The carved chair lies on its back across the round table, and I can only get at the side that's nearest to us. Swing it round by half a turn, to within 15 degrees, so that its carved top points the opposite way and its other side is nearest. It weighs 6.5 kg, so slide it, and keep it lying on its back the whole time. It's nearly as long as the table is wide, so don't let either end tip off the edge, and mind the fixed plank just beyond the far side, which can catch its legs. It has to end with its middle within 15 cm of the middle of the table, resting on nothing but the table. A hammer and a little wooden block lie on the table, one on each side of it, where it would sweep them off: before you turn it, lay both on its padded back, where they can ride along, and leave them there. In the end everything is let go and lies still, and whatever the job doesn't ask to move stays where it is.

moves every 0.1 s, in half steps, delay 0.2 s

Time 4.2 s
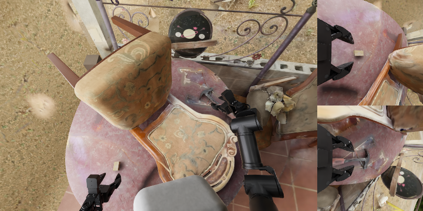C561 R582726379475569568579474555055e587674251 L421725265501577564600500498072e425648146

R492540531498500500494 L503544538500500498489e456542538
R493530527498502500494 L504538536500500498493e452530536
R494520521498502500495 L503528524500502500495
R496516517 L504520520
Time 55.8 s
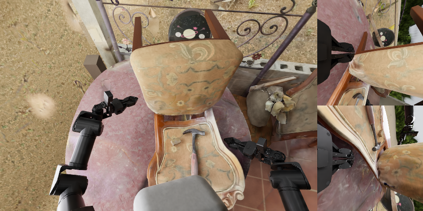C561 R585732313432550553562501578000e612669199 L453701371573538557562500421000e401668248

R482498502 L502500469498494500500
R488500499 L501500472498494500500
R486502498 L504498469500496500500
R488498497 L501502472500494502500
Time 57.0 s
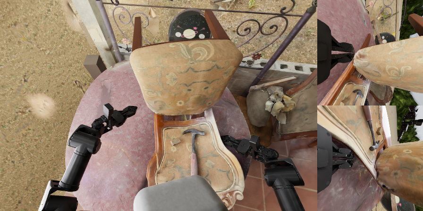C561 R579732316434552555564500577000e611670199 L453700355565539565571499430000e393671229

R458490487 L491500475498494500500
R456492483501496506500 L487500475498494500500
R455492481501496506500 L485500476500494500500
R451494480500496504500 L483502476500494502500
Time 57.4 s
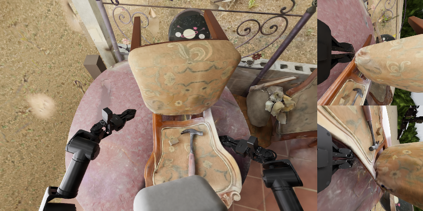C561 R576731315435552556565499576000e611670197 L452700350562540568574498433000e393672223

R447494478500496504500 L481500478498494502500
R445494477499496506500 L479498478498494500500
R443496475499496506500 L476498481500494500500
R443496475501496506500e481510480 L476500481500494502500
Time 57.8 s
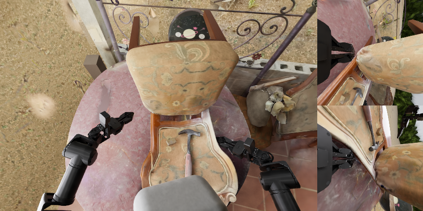C561 R572731314436551557566498575000e609670194 L448700345559540570577498436000e391671217

R441496475501494506500e479510480 L476498481500494502500
R441494475499494506500 L475498479500494500500
R443496477498496504500 L473502479498492500500e504502469
R443496475501496506500 L474500481500492500500
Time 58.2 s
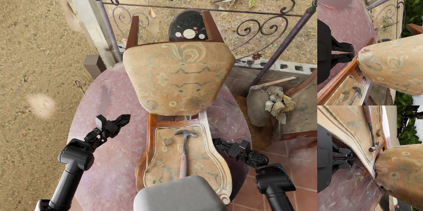C561 R566731311436551558566498575000e607671191 L444700342556541572580498439000e390670212

R438494473499494506500 L476498483500494500500
R436496474499494506500 L476500483500494502500
R439494475501494506500 L478498483500494500500
R449494478499494508500 L486500488
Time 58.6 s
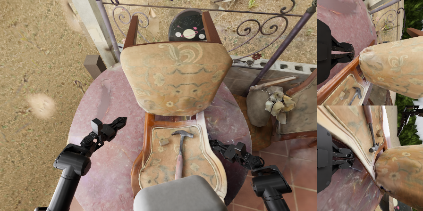C561 R561731309437551558567498574000e605672188 L439700338552541574582498443000e391670206

R453494480499494508500 L487500490500496500500
R457496481499494506500 L489498489
R455496481499494506500 L489500489500496500500
R457494481499494506500 L493500493
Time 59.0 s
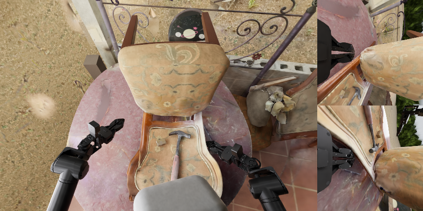C561 R556730308437551559567498574000e604672187 L435700335550542576584498445000e391669203

R466496482499494506500 L499500492
R472500483499494506500 L501498490500498500500
R476502483499494506500 L503498488500496500500
R477504481498494504500 L503500488
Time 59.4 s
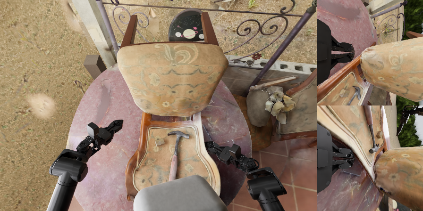C561 R554730307436550559567498574000e604672186 L434700334549542576585498447000e391669200

R477506481498496504500 L503502490
R476504483497496504500 L500500496
R476504483497496504500
R476500485499494506500
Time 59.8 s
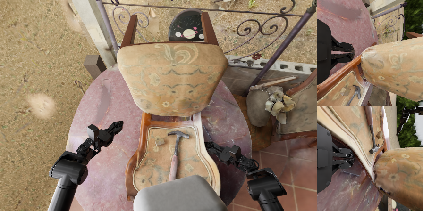C561 R554731307436550559567498574000e604672186 L434700332548542577585498448000e391669198

R476500487499494506500
R476500487498496504500
R476500487498496504500
R476500487498496504500
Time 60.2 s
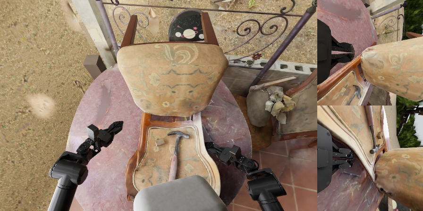C561 R554731306436550559567498575000e604672186 L434700332548542577585498448000e391669198

R476500487498496504500
R476500487498494504500
R476498487497494504500
R476498487497494504500
R476498487498496504500
R476498487499496506500
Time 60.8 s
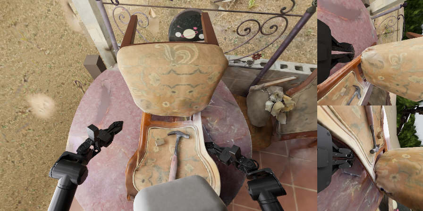C561 R554731306436550558567498574000e603672186 L434700332548542577585498448000e391669198

R476498487499496506500
R476498487498494504500
R470494488498494504500 L501500492498496500500
R464490488498494504500 L502500482
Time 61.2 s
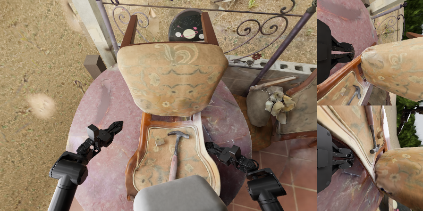C561 R554731306436550559567498574000e603672186 L434700332548542577585498448000e392669198

R454488485499494506500 L499500478500496500500
R446486484501494506500 L492502481500494500500
R439488481501494508500 L490502485498494500500
R437488479501494508500 L490500487498494502500
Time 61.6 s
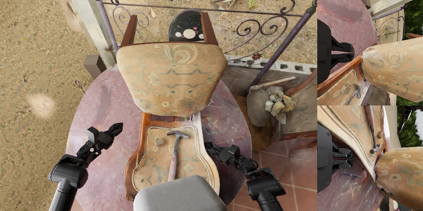C561 R553731306437551559567498574000e603673186 L434700329545542578587498451000e392669194

R437488477501494508500 L488500487
R437488477501494506500 L488502487500496500500
R437490479501494506500 L488502487
R437488479499494508500 L490500487500496500500
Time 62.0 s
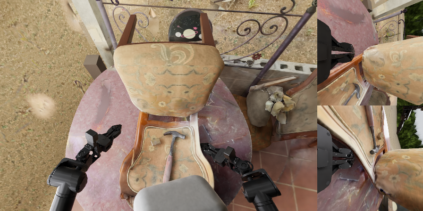C561 R547731305437550559567498574000e602673184 L432700326542543580589498454000e394669191

R437488477499494508500 L488500487498494500500
R437488479501492508500 L488502487498494500500
R437488479501492508500 L488502487
R437488481501494508500 L486502488500496502500
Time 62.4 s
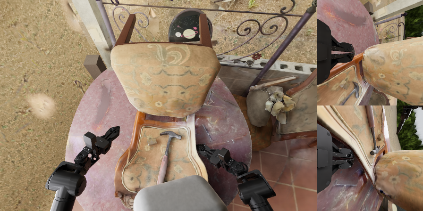C561 R541731303437550559567498574000e600674184 L430700324539544581590498457000e395669187

R437486481501494508500 L487500490500494502500
R437486481501494508500 L488500487
R438484483501492508500 L486500488498496500500
R429482480501492510500 L486500488498494500500
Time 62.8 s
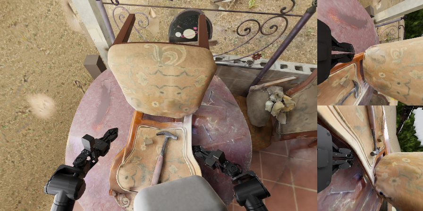C561 R535732302436550559567498574000e598675183 L427700321536544582592498460000e396668184

R500500500500500500500 L500500500500500500500
R500500500500500500500 L500500500500500500500
R487502495
hold
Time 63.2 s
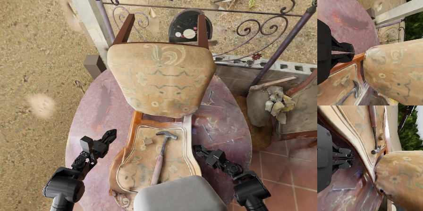C561 R536732302438551560568496573000e598675183 L426700320535544583592498462000e397668182

hold
hold
R493500505498502504500 L505502493
R485500510497504510500 L510500487500498500500
R485496508499504508500 L512500482500496500500
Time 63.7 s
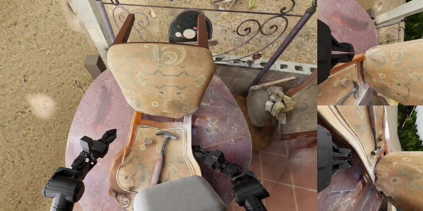C561 R535732302438550560568497573000e598675183 L426700320534544583593498462000e397668182

R482490502 L512502482
R478486499 L510502483498498500500
R476484499 L508500485498496500500
R471480497 L506500485
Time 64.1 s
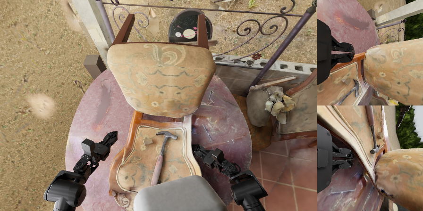C561 R535733304439550561570499571000e596677183 L428700317533545583593498464000e399667179

R465478496 L506500485500498500500
R459476497503498506500 L502500486500496500500
R453474496503498508500 L503498488
R451474492503496508500 L499500488500496500500
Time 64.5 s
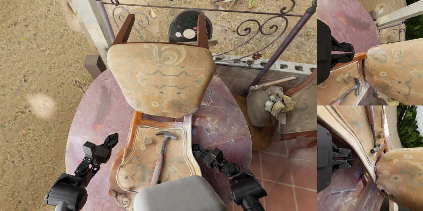C561 R535733304440551562571498570000e595677183 L429700314531545584594498467000e401667176

R452476490503496508500 L497500488
R452478490501496508500 L495498489
R448480488501496508500 L493498491500496502500
R444482487503496508500 L489500491
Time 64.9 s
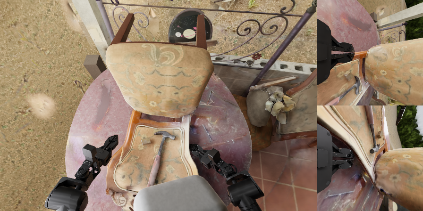C561 R531732304441551563572498569000e594678183 L429700311529545584595498469000e403666173

R440482485503496508500 L487500492
R440482483501496508500 L483500492500496500500
R440482483501494508500 L483502492
R440482485501494508500 L485500492
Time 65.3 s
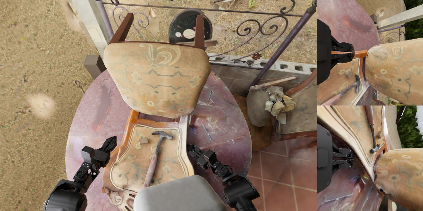C561 R527732304442550564573497568000e592679182 L426700309527546585596499471000e404665170

R442482485501496508500 L485500492500498500500
R442482485501496510500 L481502492498496500500
R442482485501494510500 L483502492
R440482485501494508500 L483500492500496500500
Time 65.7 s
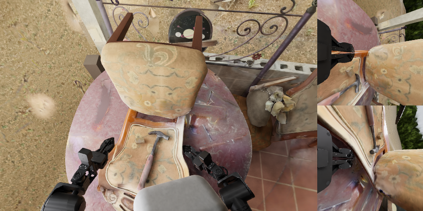C561 R521731302442550565574497568000e589680182 L423700308525546585596499473000e405664168

R442482487501494508500 L483500492
R442482487501494508500 L483500494500496500500
R442482487501494508500e477508497 L481502494
R442482487501494508500e478508499 L481502492500496500500
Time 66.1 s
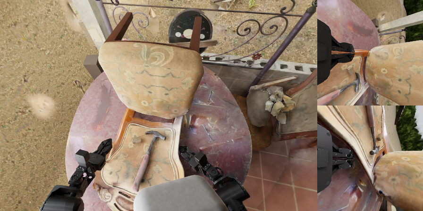C561 R515731301442549565573498568000e587681182 L420700306523546586597498475000e406663166

R442482487501494508500 L479502492
R442482487501494508500 L481502492498496500500
R442482487501494508500 L481502492
R442482487501494508500 L481500492500496500500
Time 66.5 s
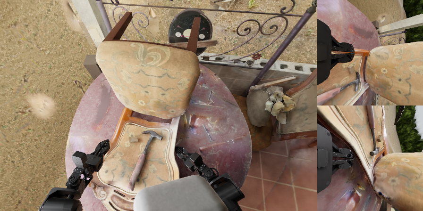C561 R510731301441549564573498568000e584682182 L417700305521546586597499477000e407662165

R442482489501492508500 L481500492
R444482489501492508500 L481502490500496500500
R444482491501494508500 L479502492
R444482491501494508500 L479502492498496500500
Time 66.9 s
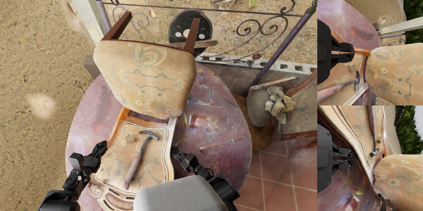C561 R504731300440549563572498569000e581683183 L413700303519547586598498480000e408661163

R446480490503492508500e500506516 L479502492
R457480491503492508500e506504515 L487502495
R461480493501492508500 L489502495
R461482493501494508500 L491500493500498500500
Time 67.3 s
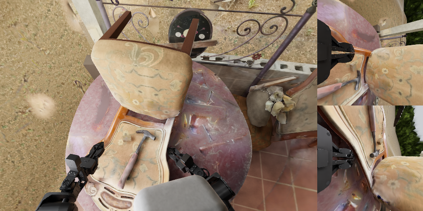C561 R498731299439548563571498571000e580685185 L409700302517547586598499482000e409661162

R461480493501494508500 L489502493
R465480492501496508500 L496500497
R473484493503496506500 L500500496
R477488491503496506500e511498507 L501500494500498500500
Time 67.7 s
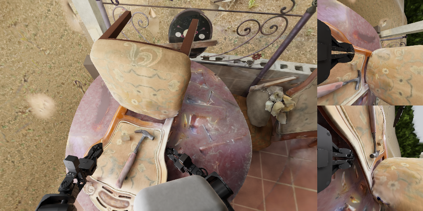C561 R496731299438548562570498572000e581685186 L408700301516548587598499483000e409660161

R481492490501496508500e513498506 L503500492
R482496488501494506500 L503500492
R482496488501496506500 L501500494
R482494488498496504500 Le493488495
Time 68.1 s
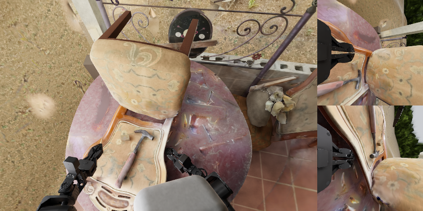C561 R495731299437547562570498572000e582685187 L408700299515548587599499484000e410659160

R485494490 Le492490497
R485490494
R487490495
R487490495
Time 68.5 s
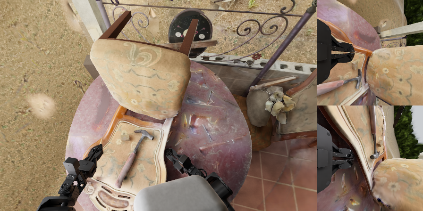C561 R495732298437547561569499572000e582685187 L408700299515548587599499484000e410658159

R487490495
R487490495
R487490495
R487490495
R487490495
R487490495
R487490495
R487490495
R480484498 L501500494500498500500
R474478499 L501500488
R466474500503496506500 L496500486500496500500
R458470501503494508500 L492500487
R450470500503492508500 L487500490500496500500
